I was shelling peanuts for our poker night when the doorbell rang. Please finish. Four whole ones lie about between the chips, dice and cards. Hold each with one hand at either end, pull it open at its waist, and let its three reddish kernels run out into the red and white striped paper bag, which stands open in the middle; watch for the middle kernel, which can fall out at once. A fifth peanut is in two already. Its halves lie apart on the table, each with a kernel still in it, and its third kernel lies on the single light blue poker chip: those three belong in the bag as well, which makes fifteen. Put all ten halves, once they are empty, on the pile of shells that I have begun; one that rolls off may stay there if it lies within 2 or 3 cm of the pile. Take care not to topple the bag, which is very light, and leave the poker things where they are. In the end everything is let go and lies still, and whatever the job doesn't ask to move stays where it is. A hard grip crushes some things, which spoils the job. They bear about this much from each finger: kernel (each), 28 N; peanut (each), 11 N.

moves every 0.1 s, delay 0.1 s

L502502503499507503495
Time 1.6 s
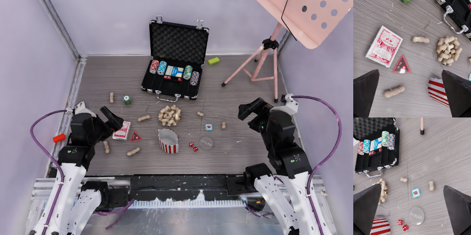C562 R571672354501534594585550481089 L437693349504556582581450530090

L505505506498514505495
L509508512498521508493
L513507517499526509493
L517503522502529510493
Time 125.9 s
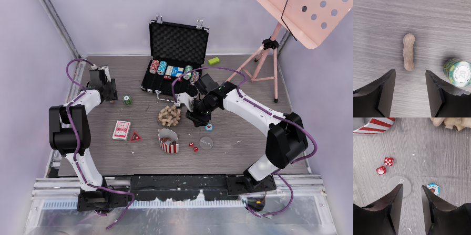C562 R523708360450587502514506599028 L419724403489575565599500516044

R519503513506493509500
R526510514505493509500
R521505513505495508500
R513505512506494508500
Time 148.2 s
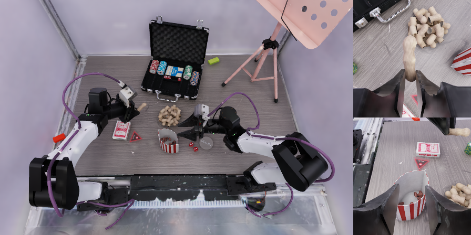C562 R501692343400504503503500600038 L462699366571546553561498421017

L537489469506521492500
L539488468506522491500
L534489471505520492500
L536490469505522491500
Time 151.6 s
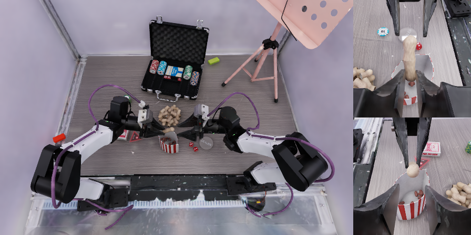C562 R501693343400505503503502600034 L489698343598520499499499400017

R489497501501500500495
R487494501
R486491502
R485488504503500502500
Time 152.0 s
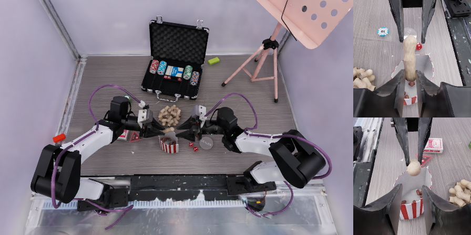C562 R499695343400507503503503600030 L489698343598520499499499400017

R485488504503500502500
R485488504503500502500
R485488503503500503500
R485487504503500503500
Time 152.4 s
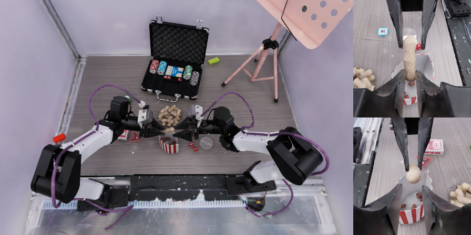C562 R496695343400508503503504600030 L489698342598520499499499400017

R488487503503500503500
R490485504504500504500
R493484503504500504500
R493484503504500504500
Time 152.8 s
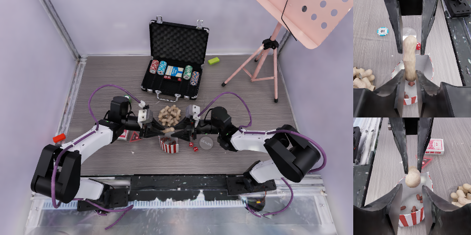C562 R495696343400509503504504600030 L489698342598520499499499400017

R493484502504500504500
R493484502504500504500
R494485502504499504500
R496489502503500503500
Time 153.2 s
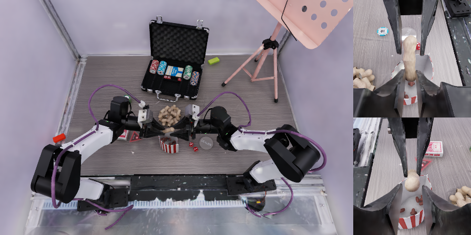C562 R493694344400507503504502600030 L489698342598520499499499400017

R499493501
R500498500
hold
hold
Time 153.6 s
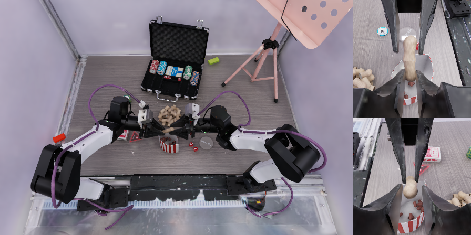C562 R493692344400505504504501600030 L489698342598520499499499400017

R500500499500500500495
R500499499500500500495
R501499499500500500493
R501500499500500500493
R501500499500500500493
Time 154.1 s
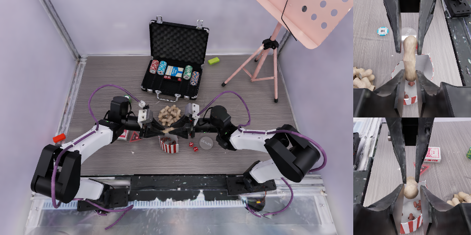C562 R493692344400505504504501600021 L489699342598520499499499400017

R501500500500500500494
hold
hold
hold
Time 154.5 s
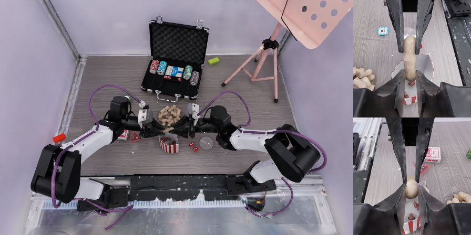C562 R493692344400505504504501600018 L489699343598521499499499400017

hold
R502498499
R504497500 L499500499
R507494499 L497500499
R510492500 L496500500
R512490500 L495501500
R513490500 L493501500
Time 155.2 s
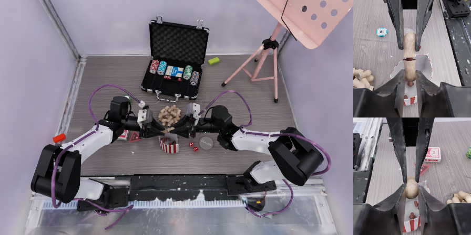C562 R494689344400504505505499600018 L488699342598520498499497400017

R508503498498498491500 L496500500495499505500
R503514496495498482500 L499500501490498510500
R499519496495498475500 L501499502485496514500
R499521496496499472500 L500501501482495516500
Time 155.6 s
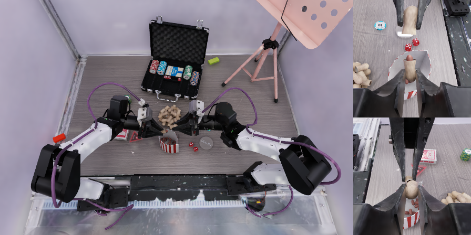C562 R496685344401510504504498600018 L487698344596526499502490401017

R500529494495499469500 L500506495479494518500
R503537494495500467500 L499508493477493519500
R504537496495501466500 L498507493462484517500
R504539497495501465500 L498505494447476514500
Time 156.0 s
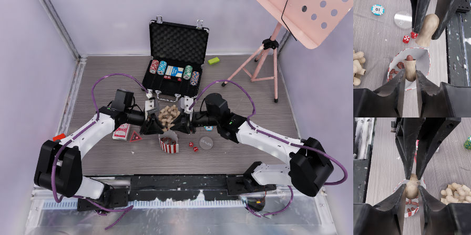C562 R493686344405532504503497600018 L488698344591541499511471405017

R505540497495501465500 L497504495435467512500
R507538497496501465500 L498502495429462511500
R508536497496500466500 L499498496428458510500
R508533497496500466500 L499496498428456510500
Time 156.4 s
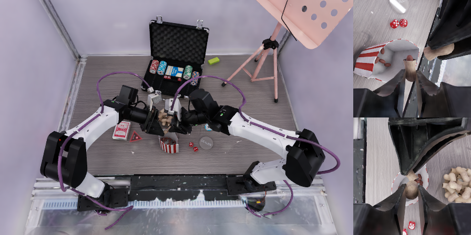C562 R491692343417556504504499600018 L488700342586551497542427447017

R508529498497500467500 L500494500428454510500
R509525496497500467500 L500494502429453510500
R510522496497499467500 L501494502430451510500
R511520496497499467500 L501495502431449510500
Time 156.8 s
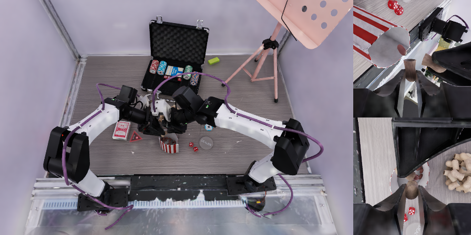C562 R490695344434575504504499600018 L488699343581559497558422523017

R513519496497499473500 L500497502432448510500
R516519494496499480500 L499499500432446510500
R516517492496499487500 L498497499433444509500
R512513494497498491500 L498495500435443510500
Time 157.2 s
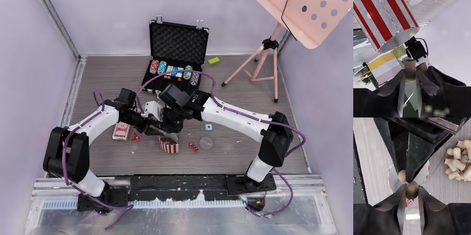C562 R491697344448585503505499600018 L488700344576565495536464586017

R507511496498498493500 L498495500453458507500
R505510496498498494500 L498498500469473505500
R506507501498501502500 L499501497500501500500
R507503507499505510500 L499502495525523497500
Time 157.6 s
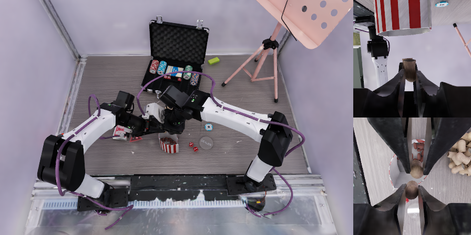C562 R493699343451587502504500600018 L488699346574568497506499600017

R510498517501509518500 L500501494545539495500
R510489525502511524500 L501500496556548493500
R503479534504512529500 L502494498564552490500
R496476537505511531500 L502491500568554488500
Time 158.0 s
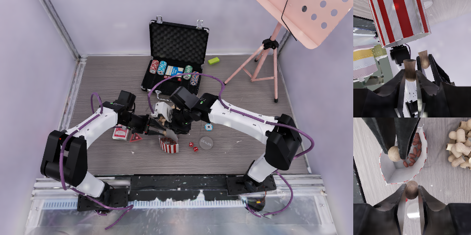C562 R499701349442581508514500599018 L488701344574567495540462584017

R492480537505510531500 L501491500571554487500
R491482537505510531500 L502493501572554487500
R487482538507510531500 L502493501573554488500
R485481538508510531500 L502493503574553488500
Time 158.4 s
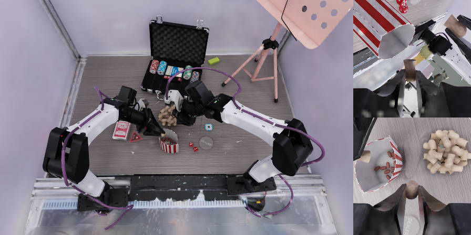C562 R500700360428567519526501596018 L487700343578562498561424523017

R482482539510510532500 L504493503575552488500
R481483539511510532500 L505492503576551487500
R479490538512510531500 L505490503578550486500
R478497537513510530500 L505487502580549486500
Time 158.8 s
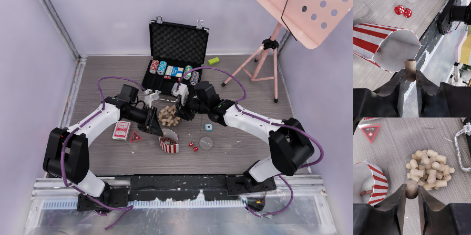C562 R497700370418547533537500593018 L487701343582557498548429448017

R480505532513510529500 L505488500580548486500
R484506529515512529500 L506490500580547487500
R488504524514510524500 L502490501559534495500
R491497521512507520500 L499490500539521502500
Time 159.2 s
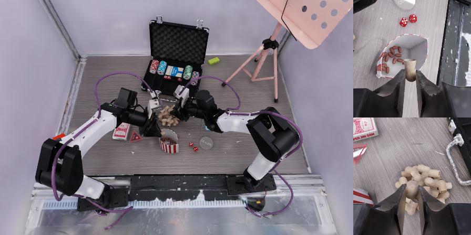C562 R493711377415531543545502589018 L485702342586551499512478403017

R492489516511504515500 L498489500523509506500
R495488510509503512500 L492492498513502510500
R498494506506502509500 L489492497508499510500
R500500503504502507500 L488490498506498510500
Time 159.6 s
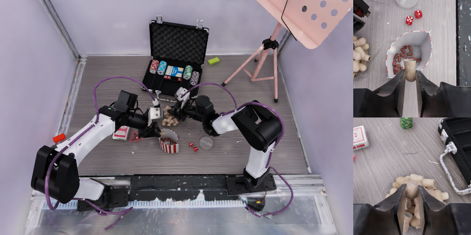C562 R490712381414520546547500588018 L484701341582557502508492401017

R501504501503501505500 L490489498505498509500
R502503500502501505500 L492490498505498507500
R502502500502501504500 L492491497504498509500
R503502499502501504500 L492491497503496510500
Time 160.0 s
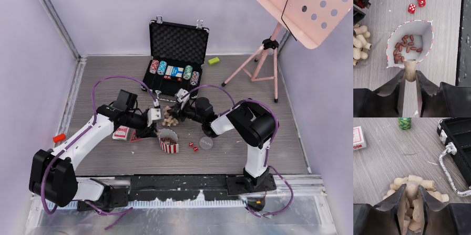C562 R490714381413518547547500588018 L481701341576564505511494401017

R503504498501501504500 L492490497503495512500
R503504498501501504500 L494489498503496509500
R503501499501501504500 L495490499503497506500
R503498499501501504500 L497490500503498503500
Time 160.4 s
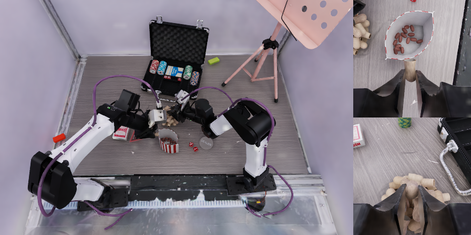C562 R490717381413518547547500588018 L479701340569572507515496401017

R503495499501501504500 L499491500503499501500
R503496498501501503500 L501490500503500500500
R504496498501501503500 L502489501503500499500
R503497499 L502489501503500498500
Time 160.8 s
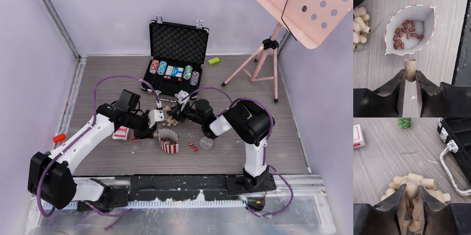C562 R490717381413517547547500588018 L478700340567573508516496401017

R502496500 L502492501503500498500
R501496502 L501497500
R501498501
L501502500
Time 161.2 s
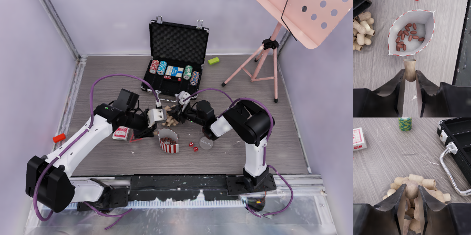C562 R490715381413514547548500588018 L479698340568572510516498401017

R502502501 L501502501
R501502501 L501502501
L500502501
L500502501
L501502501
L501502500
L500502500
L500503500
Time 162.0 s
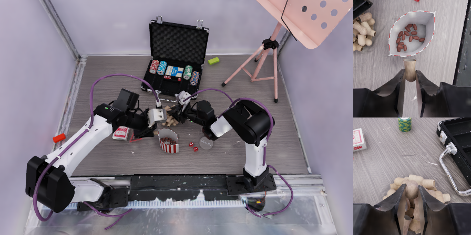C562 R490715381413514547548500588018 L479698340569572511516499401017

L500503499
L500503499
L499503499
L499503498
L499503498
L500502499
hold
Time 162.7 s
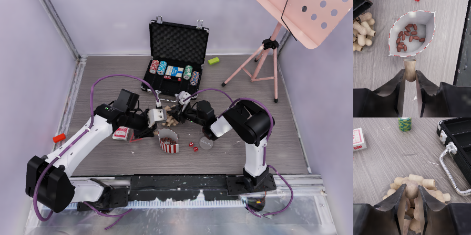C562 R490716380413515547548500588018 L479698340569572510516499401017

hold
hold
hold
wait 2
R500499500500500500512 L497495508500497501500
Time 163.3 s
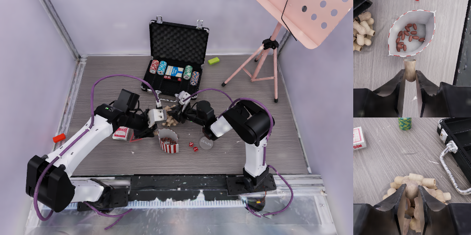C562 R490716380413515547548501588018 L479698340569572510516499401017

R500499500500500500512 L494490517500494501500
R500498500500500500510 L492492531500492501500
R500496501 L490494543500490501500
R500494500 L489499544500490501500
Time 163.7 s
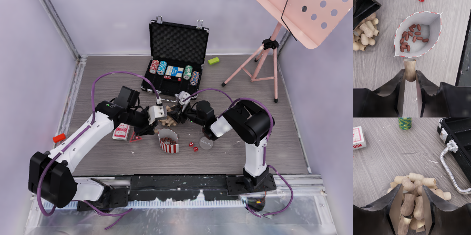C562 R491716380413516547548501588029 L478698346568572513521498402016

R499486501 L494505545501491501500
R499478501 L499506546502492500500
R499470501 L503505551504492500500
R505464503503500503509 L507507554505491500500
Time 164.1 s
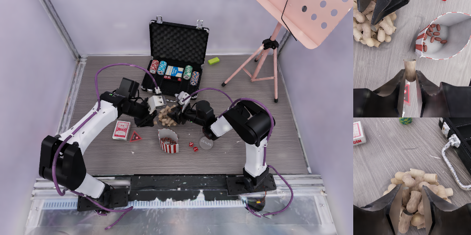C562 R491717380414519547548502588029 L478703357566574514527494404016

R510466504504500503509 L511508553505490500500
R516472504503500502507 L514508551505490500500
R526474503 L518512543505489500500
R532472499501497501500 L521515535506489500500
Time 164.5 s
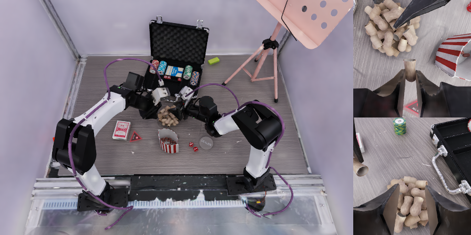C562 R495709383415516550551501586038 L481710370564575519535493407016

R534473496501496501500 L522515525506490501500
R531476493501495500500 L517513518505490500500
R525483490500494499500 L507513513504490501500
R521490488499494498500 L500513509503490501500
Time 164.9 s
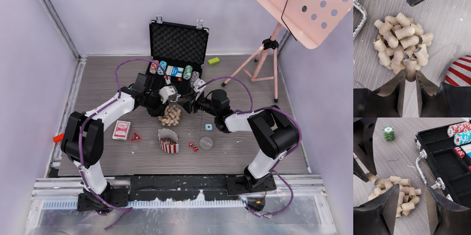C562 R506699386416513552553501585038 L487715374563574524541496409016

R517492487499494498500 L498511508503491501500
R514494488499494499500 L500508507503493501500
R512495489499495499500 L500504506503495501500
R510496489500495499500 L500501507503496501500
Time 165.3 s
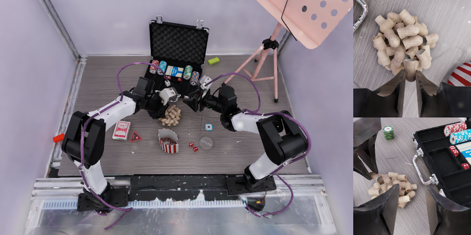C562 R511697386415514551551502586038 L487718374561574528546496411016

R508495489500496499500 L499501506502497501500
R507494490501496499500 L498501505502498501500
R508494490501496500500 L498501504
R508494491501496500500 L498501504
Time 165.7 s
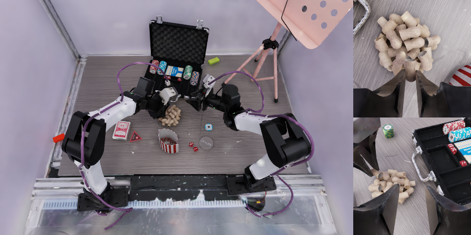C562 R514696386415515550551502586038 L487718375560574530547497412016

R505495491501496500500 L499501503
R502496490501496500500 L499501502
R500497490502496500500
R500497491502496500500
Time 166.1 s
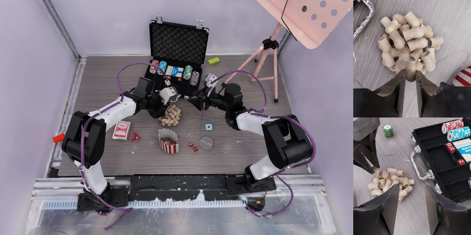C562 R515695386415515550551503586038 L487718376559574531548499412016

R500497491502497500500
R500497491502497500500
R500497493502497500500
R500498495
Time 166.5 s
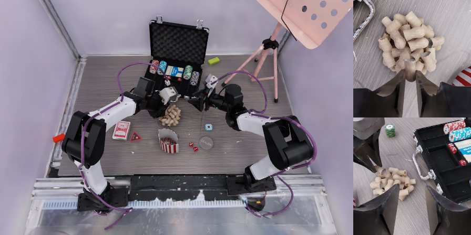C562 R515694384414514548549502587038 L487718376559574532548499412016

R500500498
hold
hold
hold
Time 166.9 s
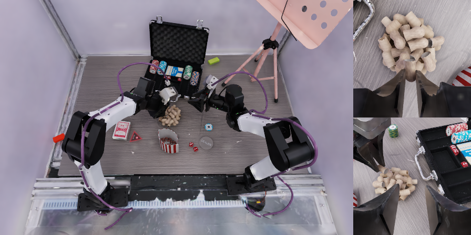C562 R515694383413514547547501588038 L487718376559574532548499412016

hold
L503501501
L506501503
L509501504
L511499507
L509494509502499499514
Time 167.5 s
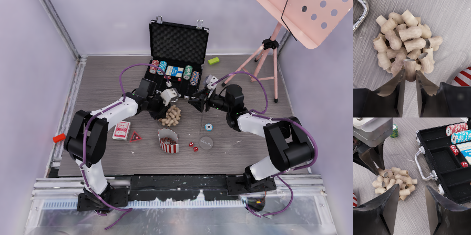C562 R515694383413514547547501588038 L488721374559576529547497412016

L507489511503499499513
L504486512504499498511
L504486512504499498500
L503488511504499499500
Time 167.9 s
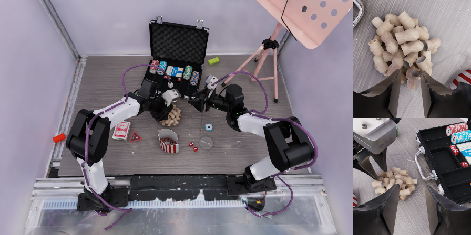C562 R515694383413514547547501588038 L489722374559576528547496412029

L503488510504499499500
L503487509503499499500
L502489506
L500483503
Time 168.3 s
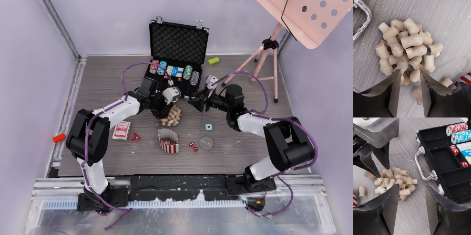C562 R515694383413514547547501588038 L490719377559574531548499412029

L499477500
L488475496499500501509
L478475493499500501509
L460470488498500501507
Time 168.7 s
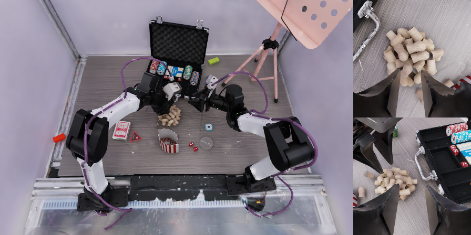C562 R515694383413514547547501588038 L490714378559574532548499412037

L448461487
L443455486
L445455484500504499500
L458463482500506499500
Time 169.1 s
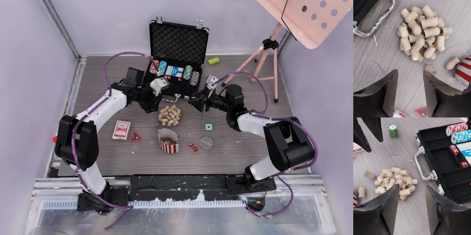C562 R515694383413514547547501588038 L474704379557574535553500415037

L468470481499506499500
L482481481498506499500
L492487483498506499500
L499490486499506498500
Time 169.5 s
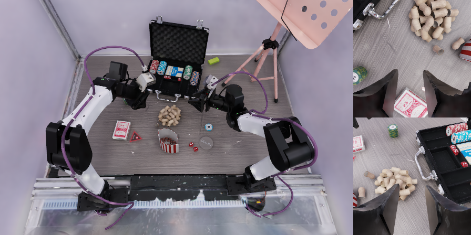C562 R515694383413514547547501588038 L465699377557575534552499414037

L500490488499505498500
L500490490500504498500
L501490491500503498500
L501491492501502498500
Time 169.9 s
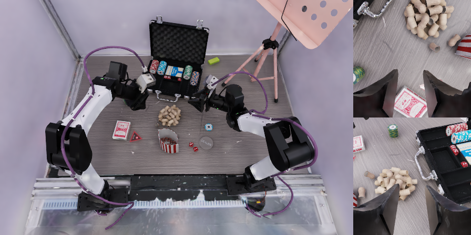C562 R515694383413514547547501588038 L466699376558575531549498413037

L501492494
L500496497
L499502498
L499506499
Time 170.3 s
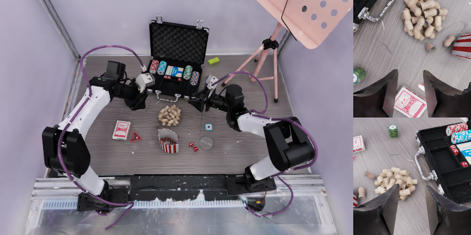C562 R515694383413514547547501588038 L466695374560573532547499412037

L499506500
L499506500
L499506500
L499506500
L499506500
L499506500
L499505500
L499503501
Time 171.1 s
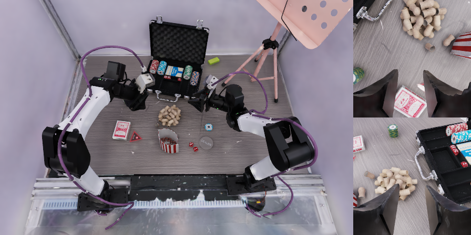C562 R515694383413514547547501588038 L466696374560573531547499412037

L499503502
L499502502
L500502501
hold
hold
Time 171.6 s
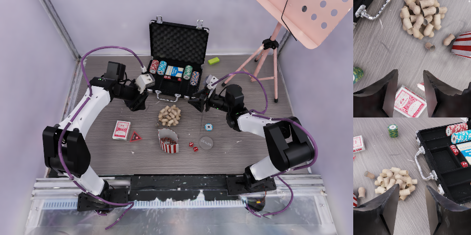C562 R515694383413514547547501588038 L466696374560574531548498412037

hold
L503503500496495504495
L506507500492489507495
L510512499489483511495
L515513497488481512500
